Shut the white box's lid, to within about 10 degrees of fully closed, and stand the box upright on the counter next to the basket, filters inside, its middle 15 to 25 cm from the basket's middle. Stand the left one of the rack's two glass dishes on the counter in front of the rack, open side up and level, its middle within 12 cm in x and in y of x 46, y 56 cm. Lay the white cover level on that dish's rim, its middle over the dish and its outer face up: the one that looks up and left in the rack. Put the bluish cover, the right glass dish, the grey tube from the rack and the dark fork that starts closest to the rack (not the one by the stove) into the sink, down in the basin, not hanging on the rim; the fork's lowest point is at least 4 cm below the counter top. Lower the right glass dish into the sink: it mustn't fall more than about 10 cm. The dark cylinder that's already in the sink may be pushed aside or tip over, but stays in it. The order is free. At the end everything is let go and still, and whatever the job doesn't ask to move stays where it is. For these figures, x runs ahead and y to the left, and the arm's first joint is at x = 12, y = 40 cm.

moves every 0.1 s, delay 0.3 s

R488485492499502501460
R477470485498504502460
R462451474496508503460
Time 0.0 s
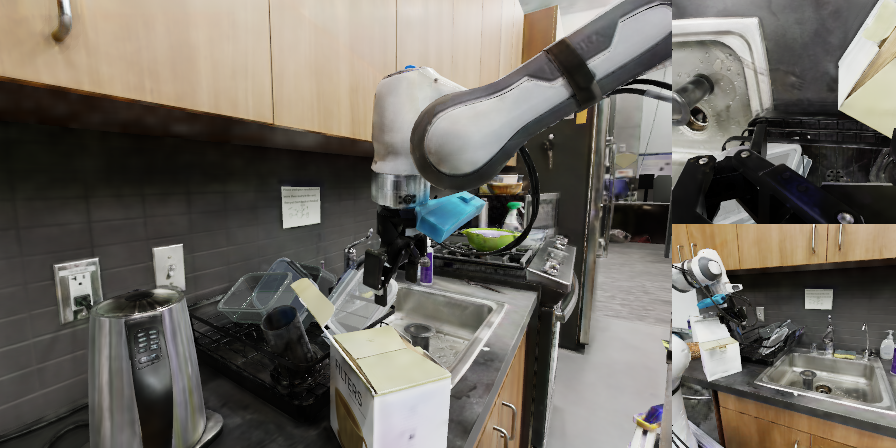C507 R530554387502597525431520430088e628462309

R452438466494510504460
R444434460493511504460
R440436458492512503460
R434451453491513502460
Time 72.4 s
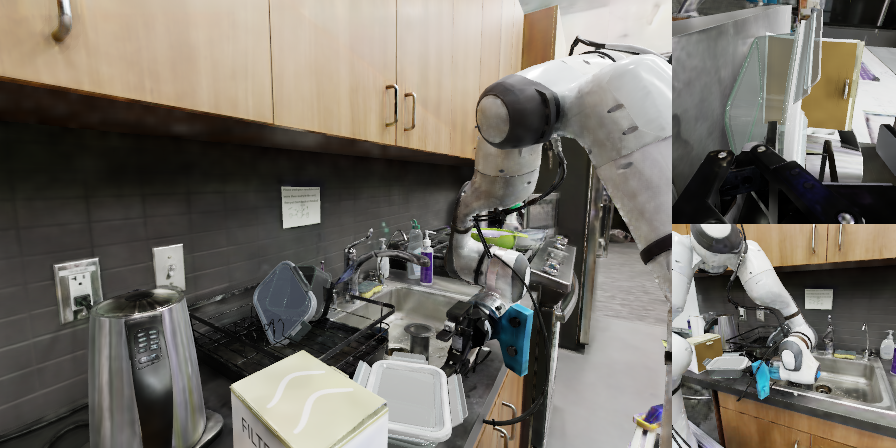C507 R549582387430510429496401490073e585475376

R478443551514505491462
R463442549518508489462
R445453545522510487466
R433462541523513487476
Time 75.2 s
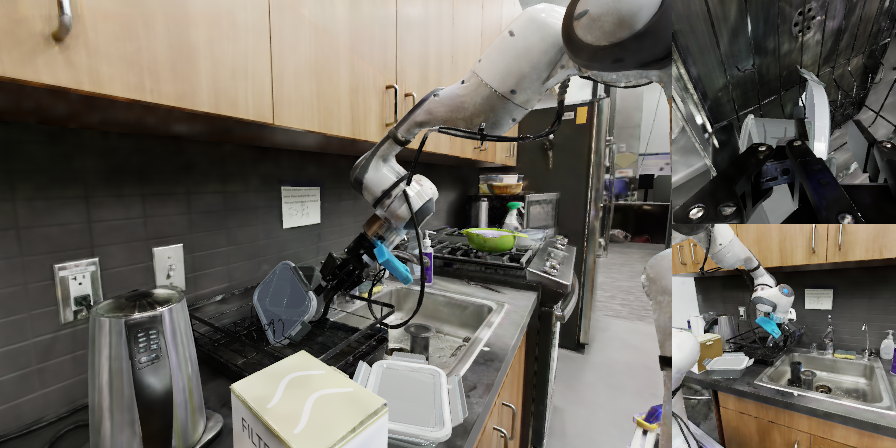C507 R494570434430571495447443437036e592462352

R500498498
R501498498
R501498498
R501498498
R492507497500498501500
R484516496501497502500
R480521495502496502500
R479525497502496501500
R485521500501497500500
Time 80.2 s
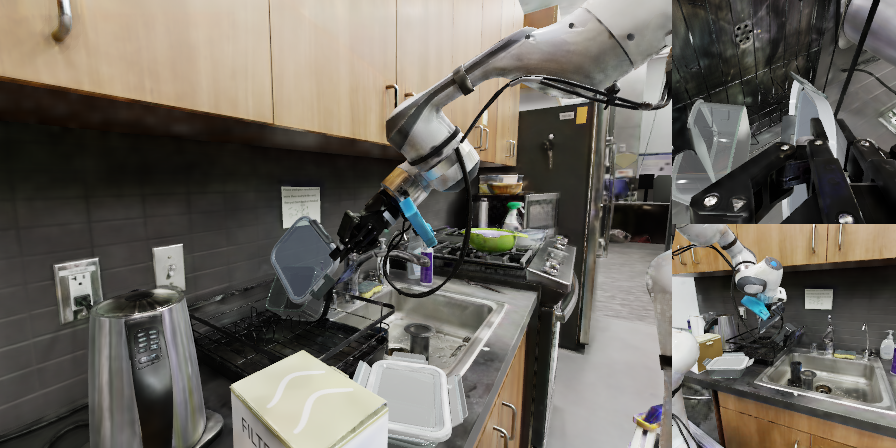C507 R503544418428570494450443434013e622458339

R498501502
R498501502
R498501502
R515494509500505501490
R531487516500509502490
R554478523501515505490
R572469523501518507490
R583465521501521509490
R587464517501521510490
R588470516500522509490
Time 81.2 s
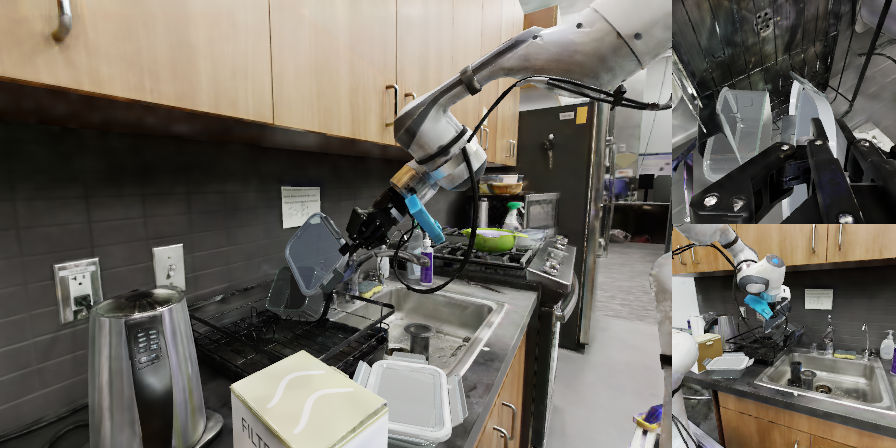C507 R510542426428569502444444439013e625458336

R587478516499523508490
R586489518498524506490
R585497521496525505490
R583508523495526503490
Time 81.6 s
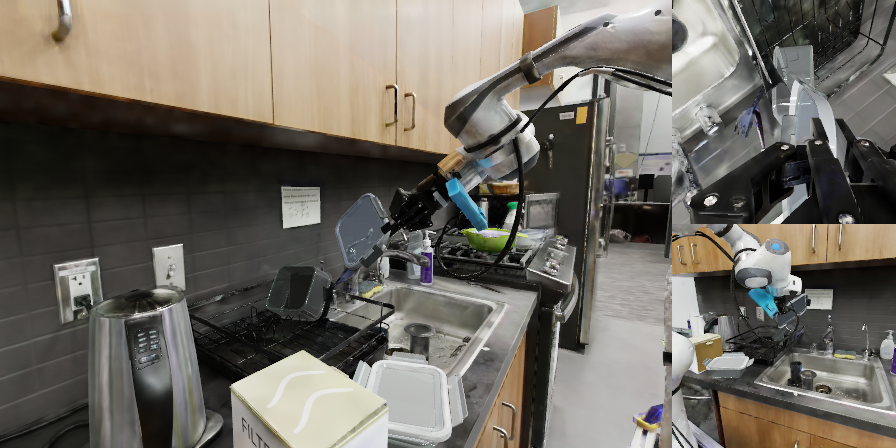C507 R535532437426564520435440453013e638461325

R582515525493527501490
R579524527492527500490
R577530528490527499490
R571542531487528497490
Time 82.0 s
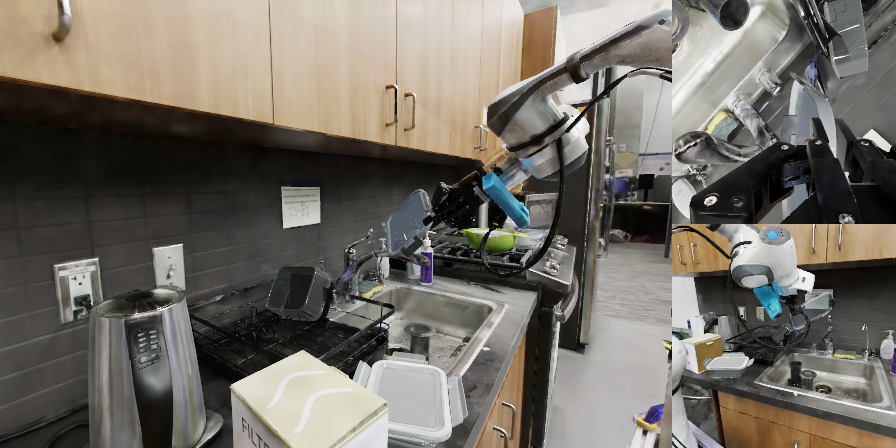C507 R561531446432562538427437474012e642465314

R566553534484528496490
R547569534479526496490
R531580534476524496490
R507586532474520496490
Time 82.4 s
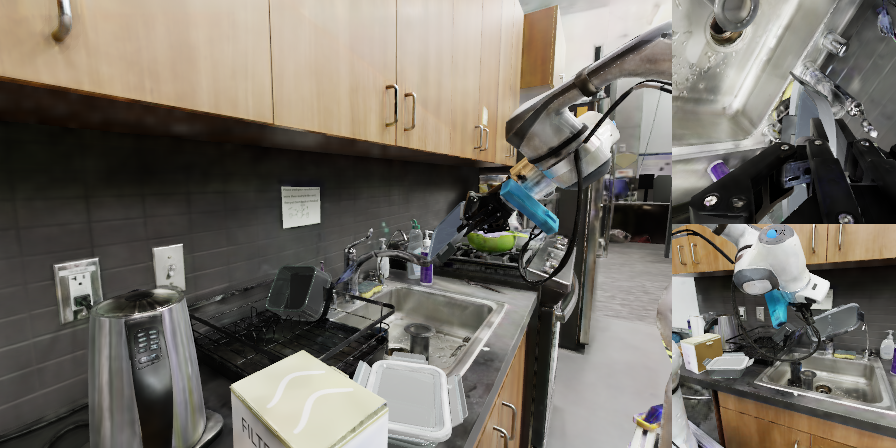C507 R585538455445567550423436502012e637463313

R490589530473517497490
R480587528476513498490
R475585526479510499490
R478579523485507499490
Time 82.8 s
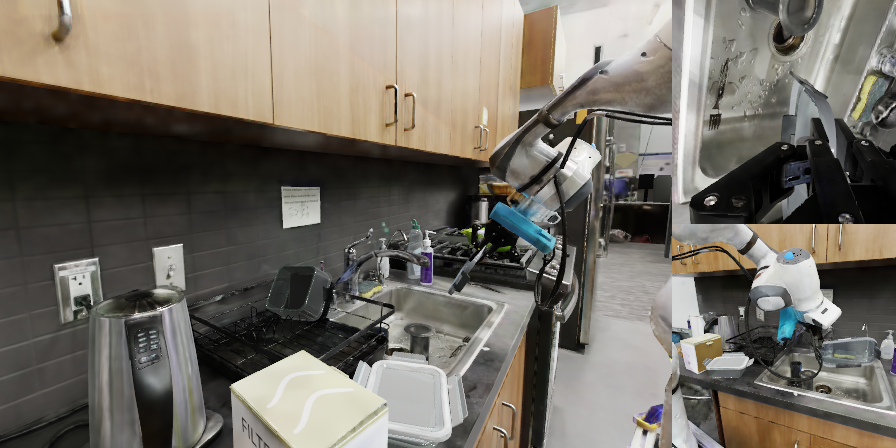C507 R593560461459580544425443534012e626459329

R482574521489505500490
R487564518494502501490
R491556516
R494542514
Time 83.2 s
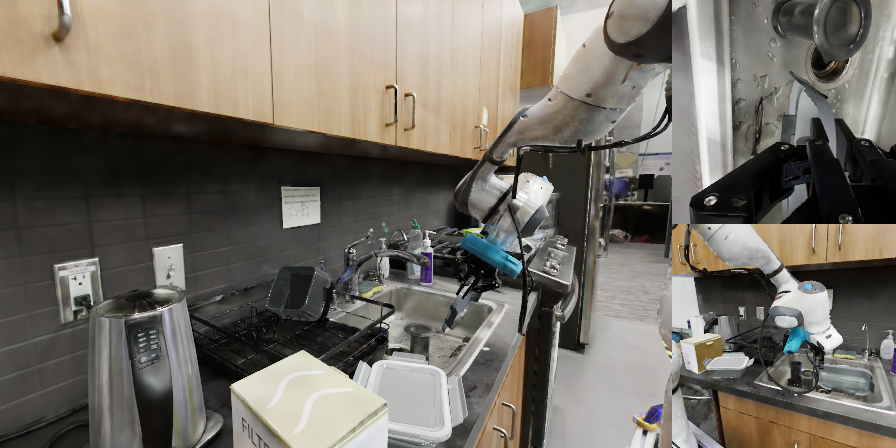C507 R587585465465589531428454552012e611460352

R497532512
R499517511
R500507509
R501502507
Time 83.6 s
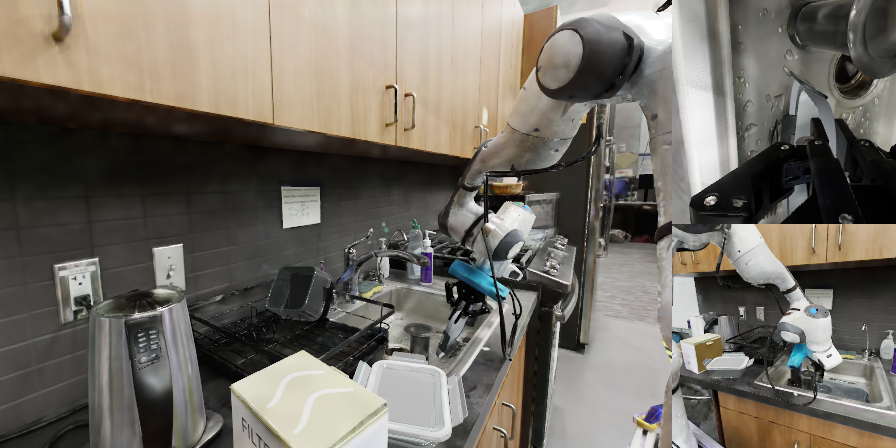C507 R584602468466590527429457556012e601465367

R501502505
R500502503501500502530
R500502503501500502530
R500501503501500501529
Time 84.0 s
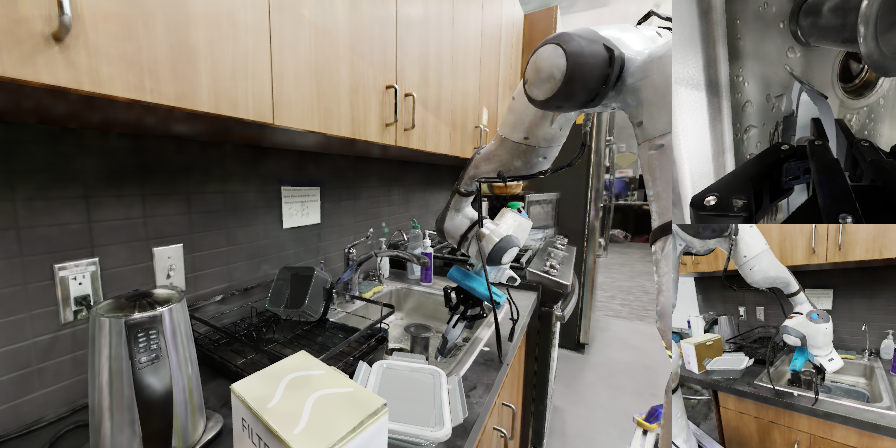C507 R584604469466590527429457555012e599467370

R500501501501500501520
R499500500500500501511
hold
hold
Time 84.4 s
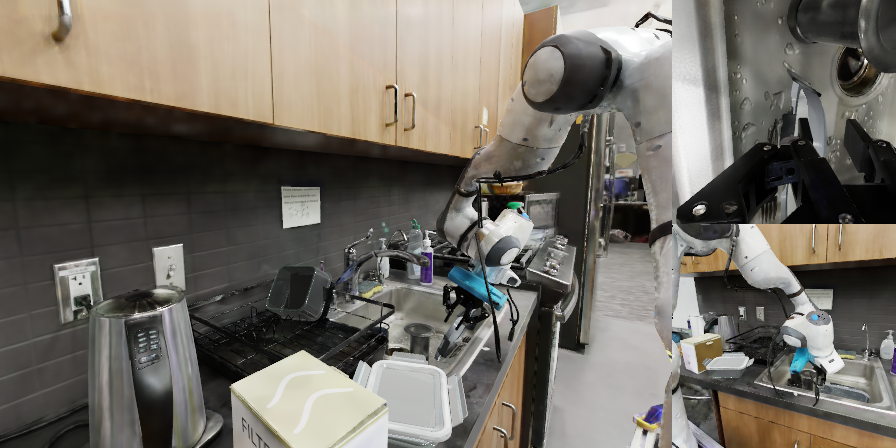C507 R584605470466590528429456555035e599468371

hold
hold
hold
hold
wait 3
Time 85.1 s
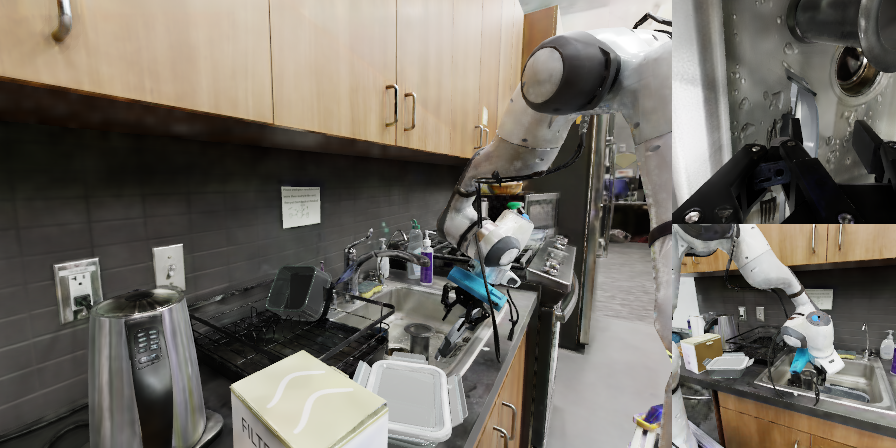C507 R584605470465589528429455555042e599468371

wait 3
R506484495
R511469490
R496451486503495502540
R477439480506491505540
R451437477509485508540
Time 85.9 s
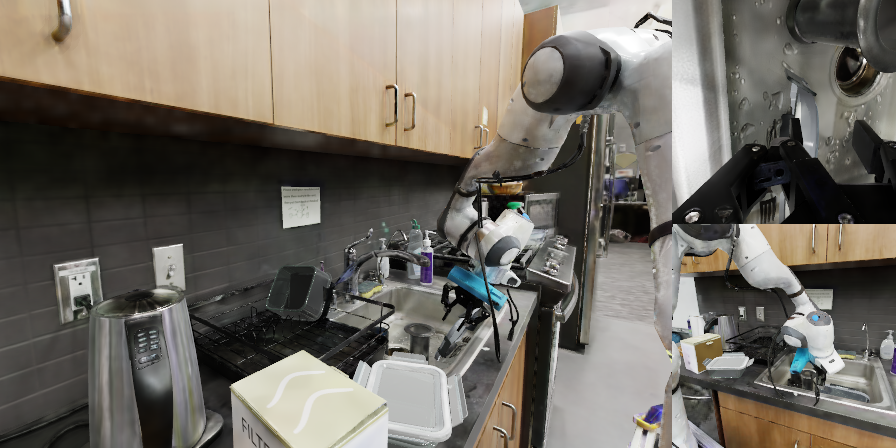C507 R584604471465590528429455555042e600467370

R432441477510481509534
R421451479512475508525
R417460483514472507516
R415468488515469506507
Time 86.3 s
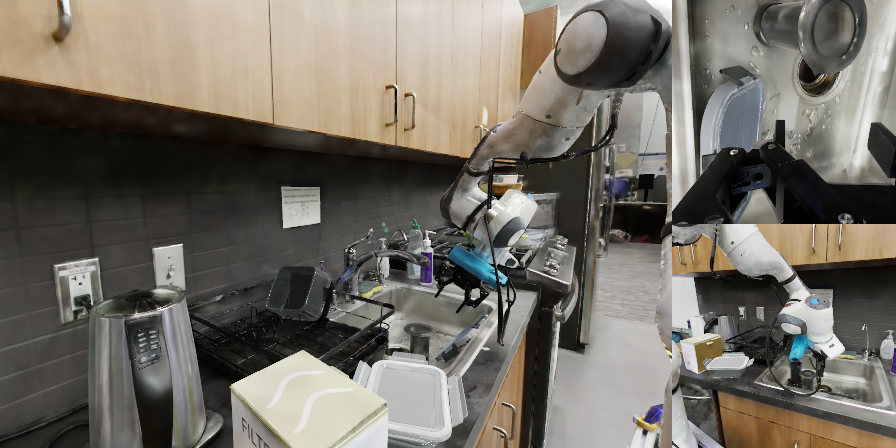C507 R577588470458586530427448545068e605462360

R414471495516467506500
R413473500516466506500
R413476504517466506500
R412480505518466505500
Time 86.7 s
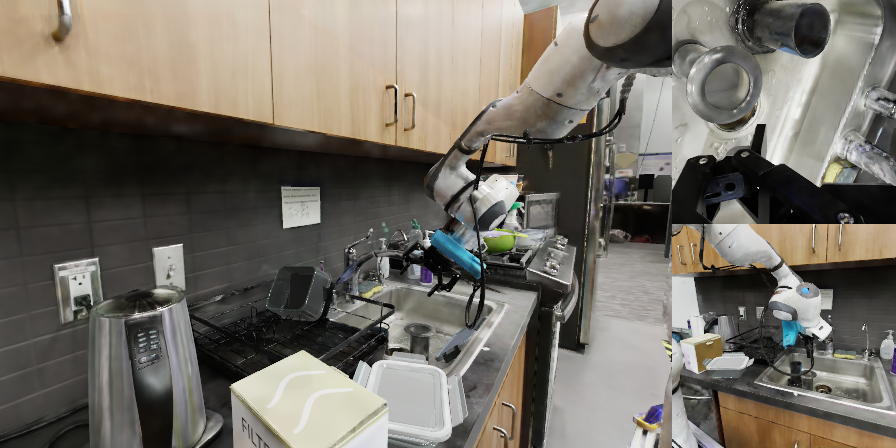C507 R551574465443578526423438516088e606460354

R410483505519466505500
R413485503519468505500
R417487501519471505500
R431490501516476504500
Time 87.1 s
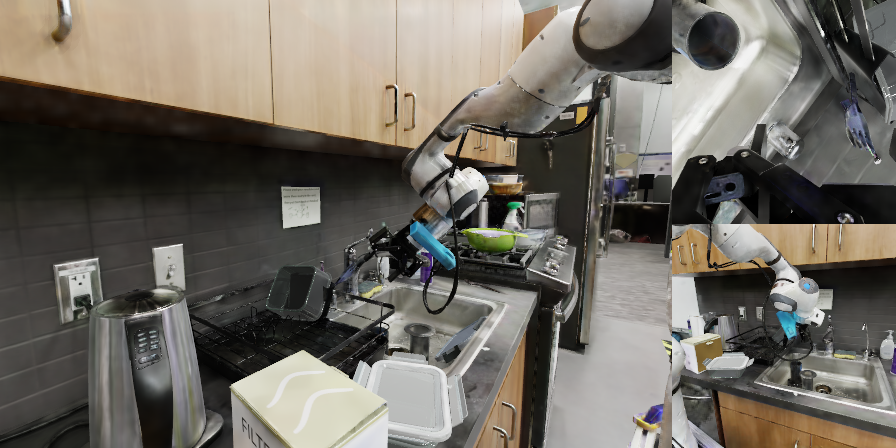C507 R525563463429569515429433478088e602461356

R442493501514481504500
R463499503509488503500
R479503505506493502500
R490506505503497501500
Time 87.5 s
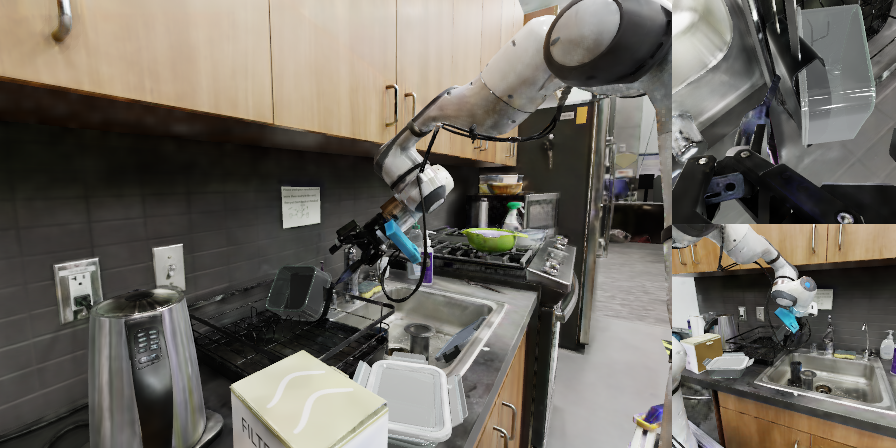C507 R502557461423563505444436447088e595464360

R494507504
R495506503
R496506502
R496506502
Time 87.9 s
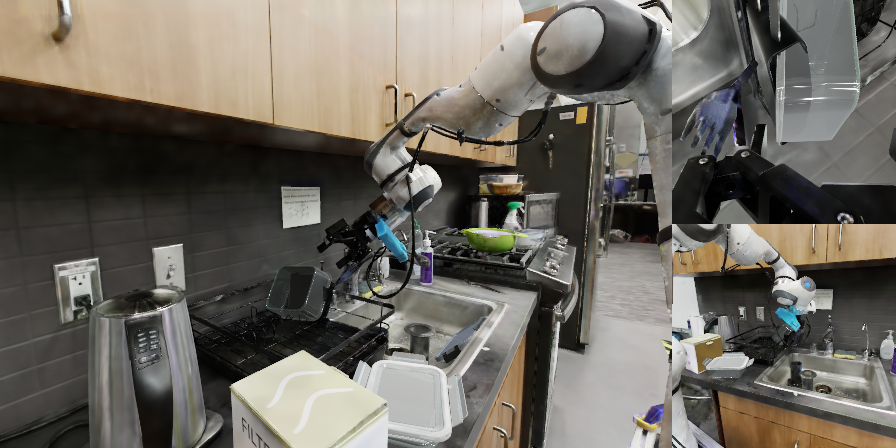C507 R496556461422562503449438440088e593465363

R497505501
R498502501
hold
hold
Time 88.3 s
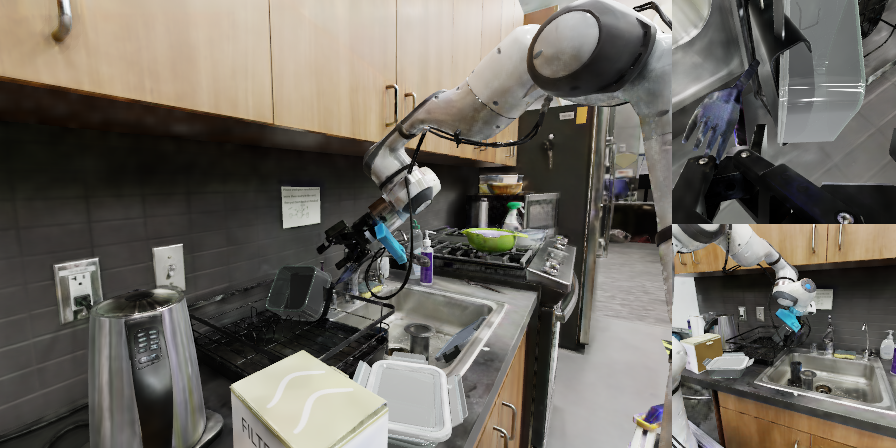C507 R495557461421561503450438439088e592466363

hold
hold
hold
hold
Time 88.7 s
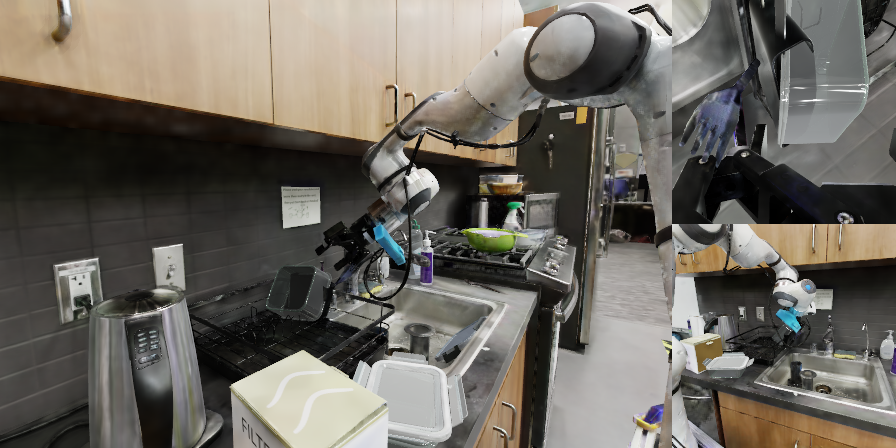C507 R494557462421561503450439439088e591466364

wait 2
R492507498
R483514498
R477521499
R473525502500501499500
R475524505
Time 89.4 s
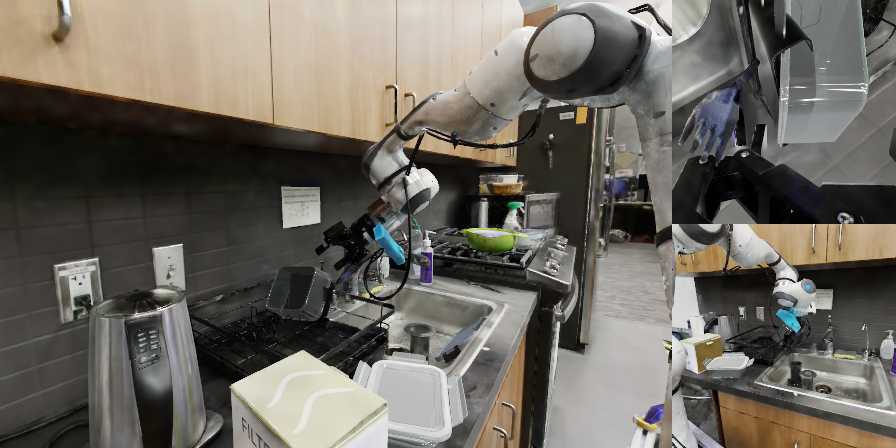C507 R494557461421561502450438439088e591467364

R479521507
R486514508
R492508508502502499500
R496503508502502499500
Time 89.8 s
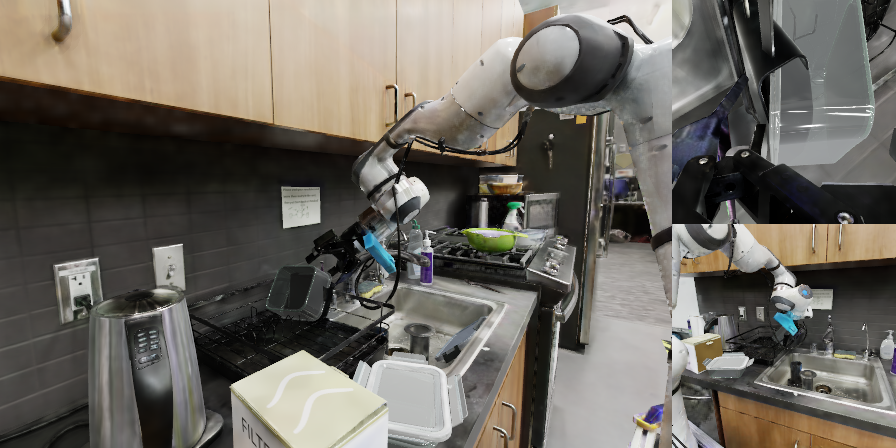C507 R487563459421561501451437440088e587469366

R498501507
R498501505502502500460
R499502505502502499460
R499503503501501499460
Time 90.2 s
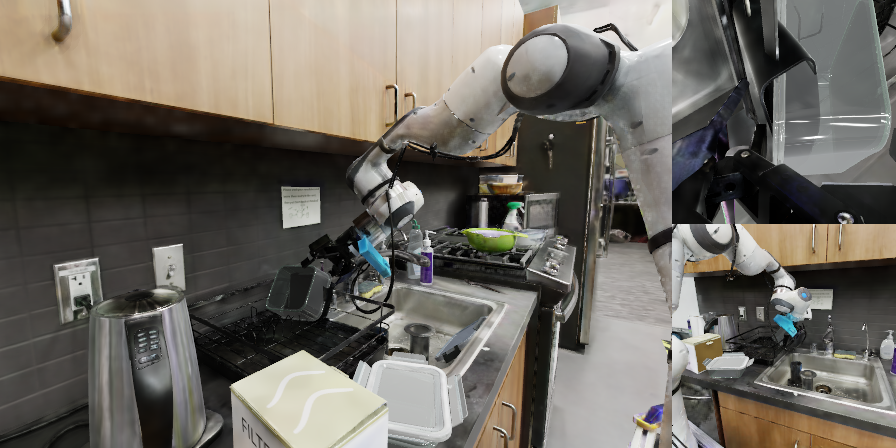C507 R485565460421561501450437440088e585470368

R499503502501501500460
R500502502500500500460
R501502502500500500460
R501502502500500500460
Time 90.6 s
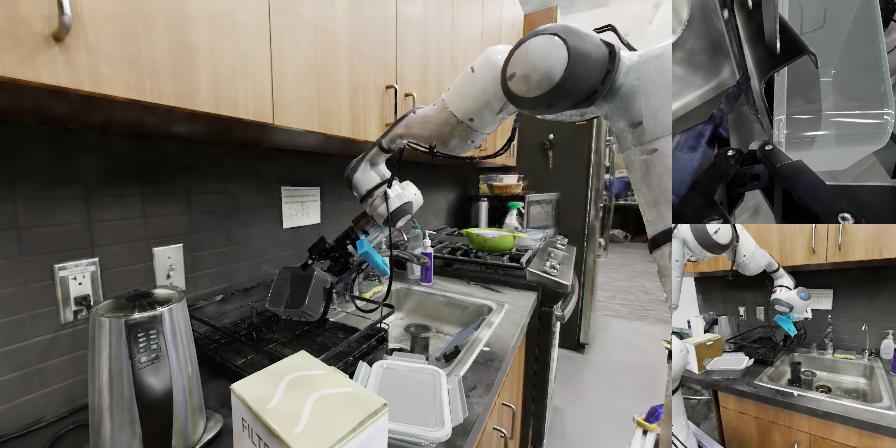C507 R485565461421562503449438440065e585470368

R501502502500500500460
R501502502
R501502502
R501502502
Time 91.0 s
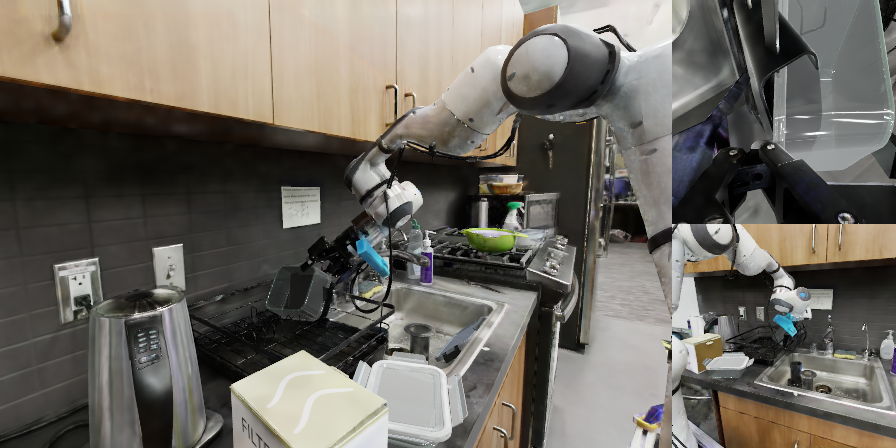C507 R484565461421562503449438440064e585470368

R501502501
R502491496
R503480490
R511468481
R519456472
R530447461
R539439452
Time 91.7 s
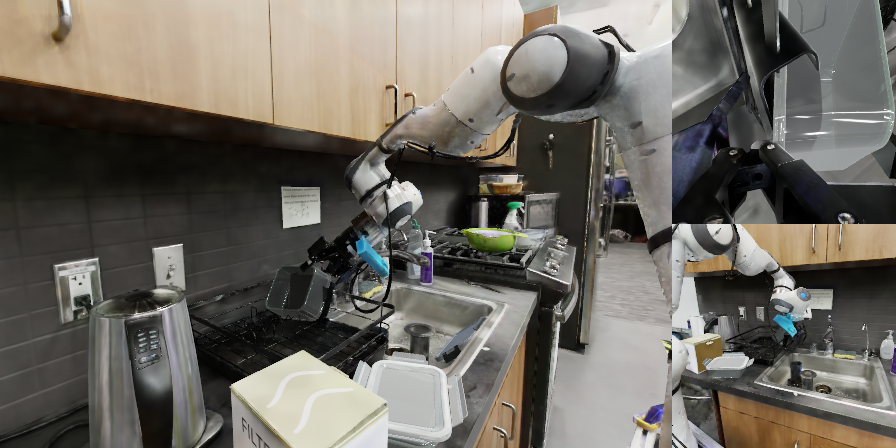C507 R484565461421562503450438440064e586470367

R544439447
R547441446
R543449449
R538456453
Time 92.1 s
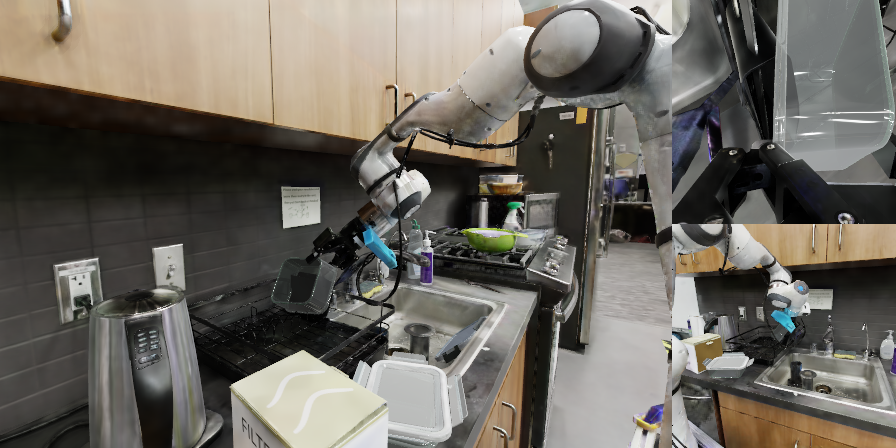C507 R490558456422563504449440439064e591466362

R527466462497500502490
R517474470497500502490
R510480477497499502490
R507483482497499501490
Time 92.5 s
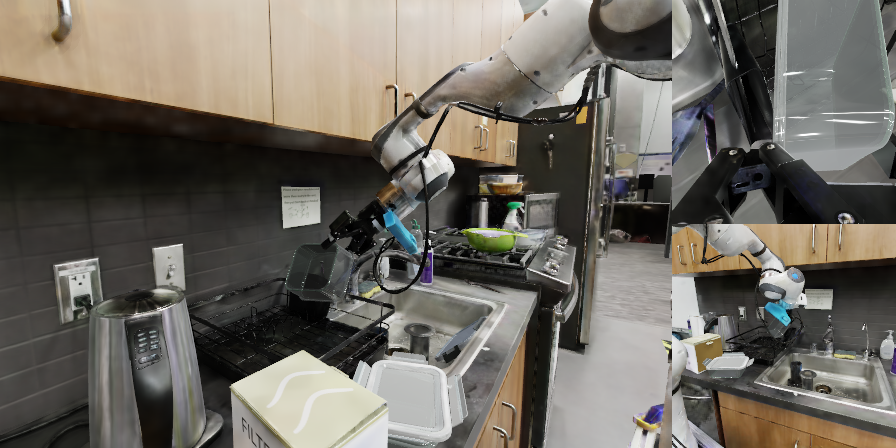C507 R500548448422563505448441439064e601460351

R505483484497499501490
R505481485497499502490
R504480486498499502490
R503482488
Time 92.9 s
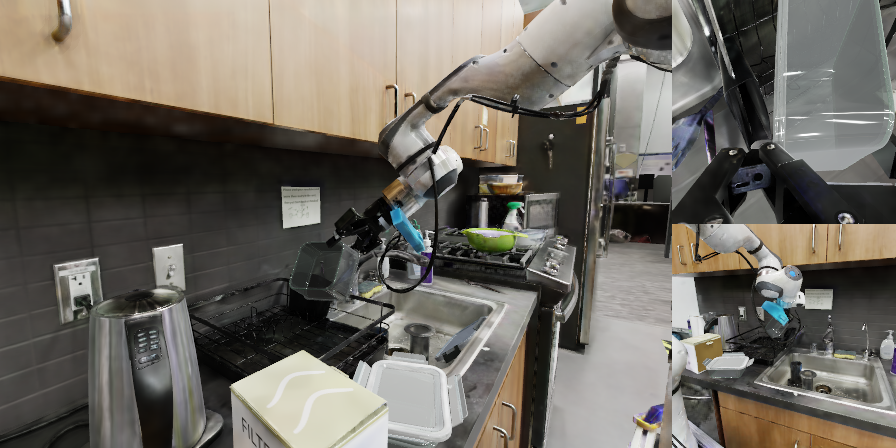C507 R503547445422563505448440439064e605459347

R502487492
R501494496
R499500499
R498504501
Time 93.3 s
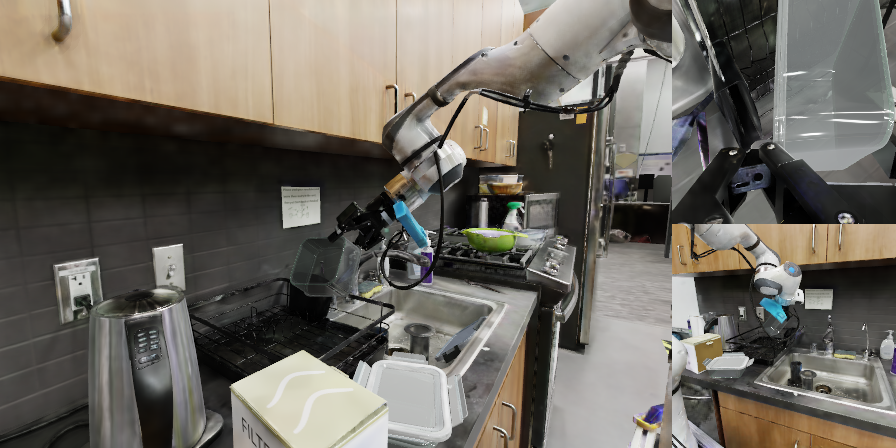C507 R504542442422562503449439440064e607458345

R497505503
R497503504
R498502505
R498502505
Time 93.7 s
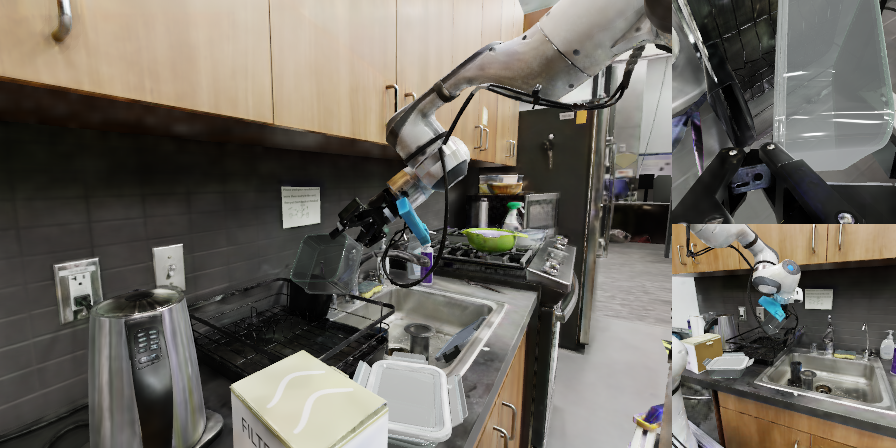C507 R504541440421562503449438440064e609458343

R498502505
R497501505
R497499504
R498498504
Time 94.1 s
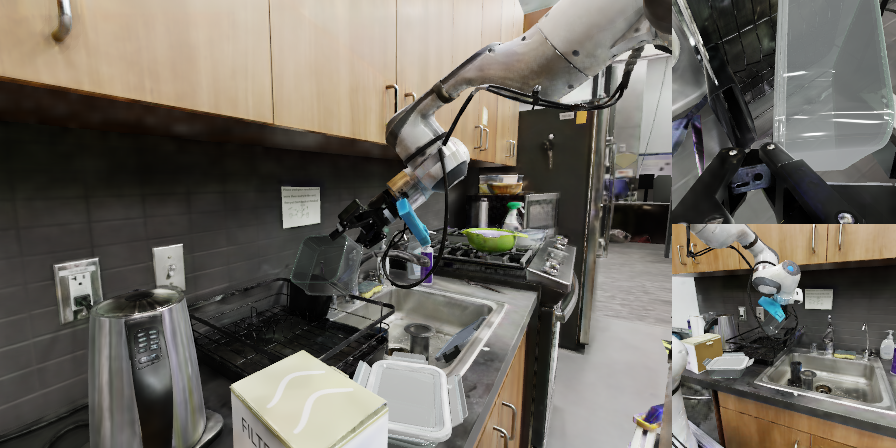C507 R504542440421562503449438440064e608458343

R498498503
R499499502
hold
hold
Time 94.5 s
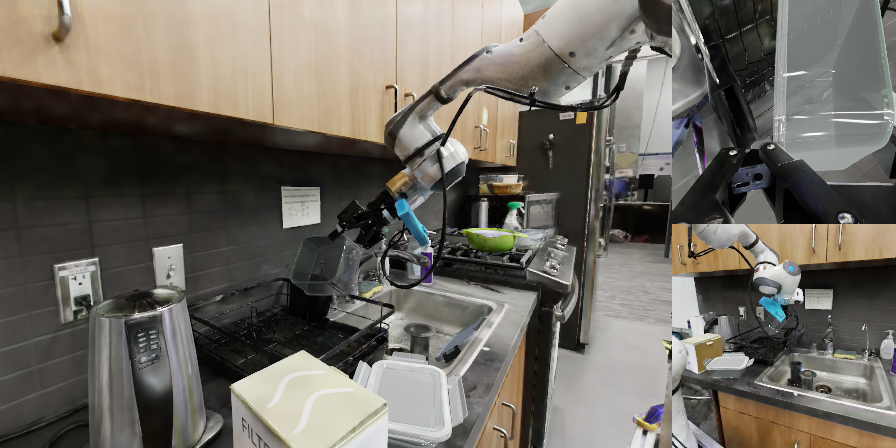C507 R504542441422562503449438440064e608458344

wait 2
R517492510505499500490
R533484520509498499490
R554473532514497499490
R569463539517497499490
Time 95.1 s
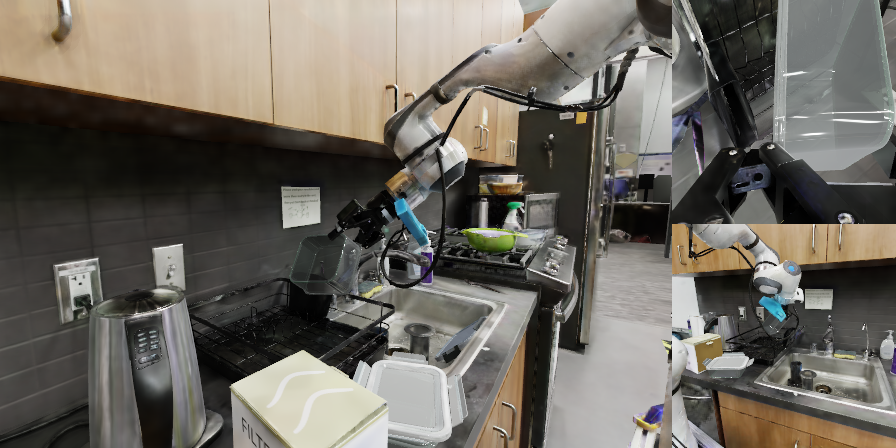C507 R504542442422562503449438440064e608458344

R577457539518495500490
R579455536519494500490
R577457535519493500490
R575461535519493499490
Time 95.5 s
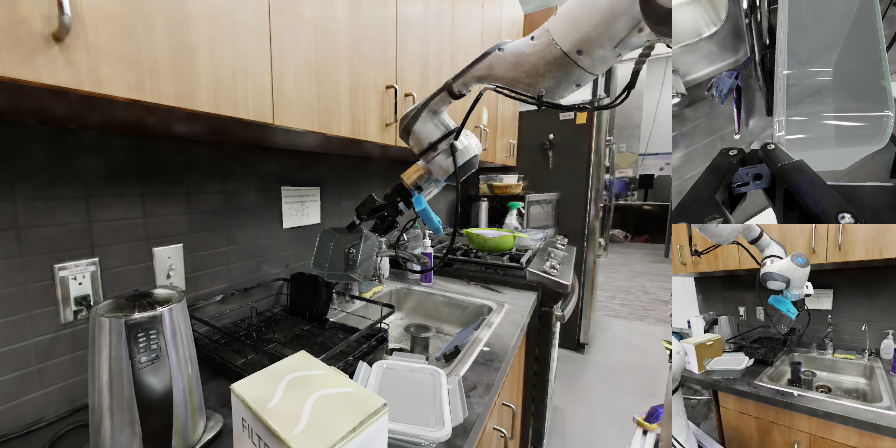C507 R518536454423563511448449431064e611458343

R574468537518493498490
R575475539518494496490
R575486541517494495490
R575497545516495494490
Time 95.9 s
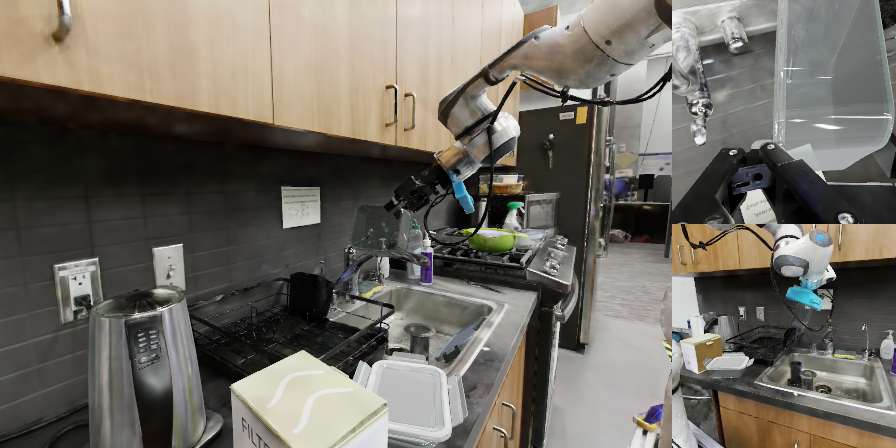C507 R542524468423561521451466420064e616458341

R572515547514496492490
R570529548512497491490
R561546547509497490490
R554557546508498490490
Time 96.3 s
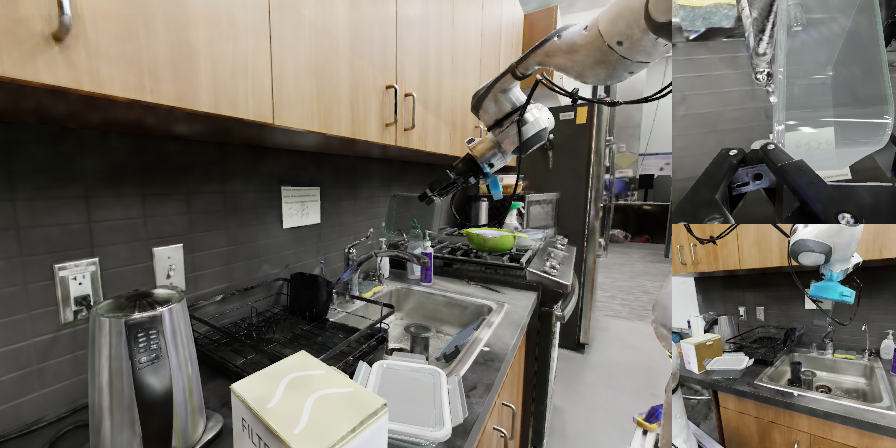C507 R567519480426560530452484414064e618458344

R537570542507496491490
R525579538506495491490
R505586531505493492490
R490589526504492493490
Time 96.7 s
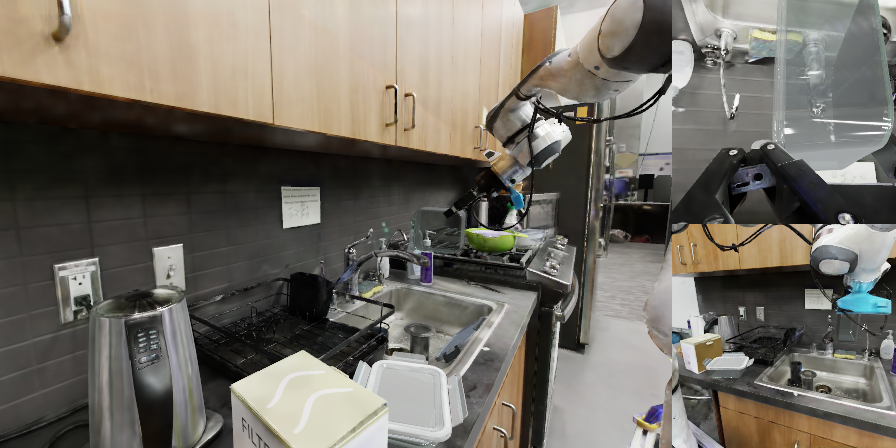C507 R587533493433565536452499412064e615460355

R477589520503491494490
R470587516502490495490
R471582514502492496490
R474577514502494497490
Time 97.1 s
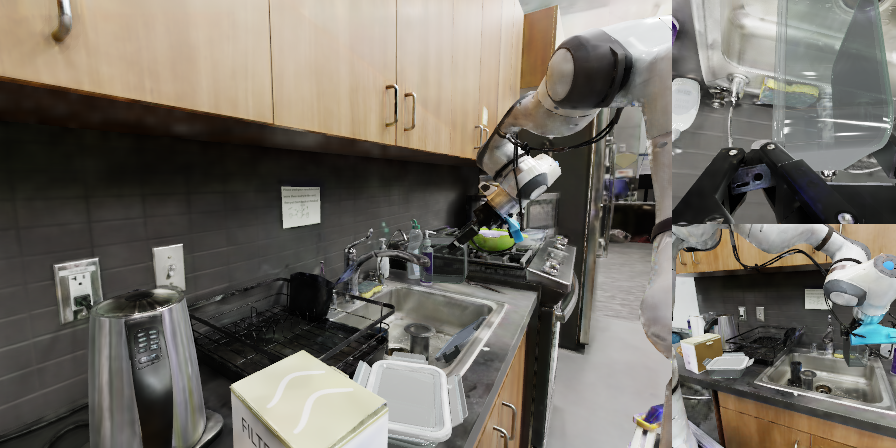C507 R590559500437570533459506409064e608467371

R479570516502496499490
R483566516
R487558517
R490552516502501502490
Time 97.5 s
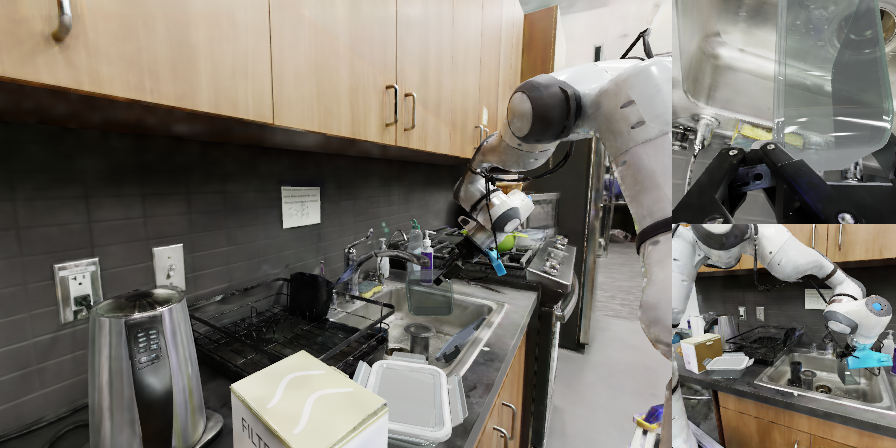C507 R580585502438574527469508405064e601476384

R493540515502501502490
R494531513502502502490
R497516510502502503490
R500507507502502503490
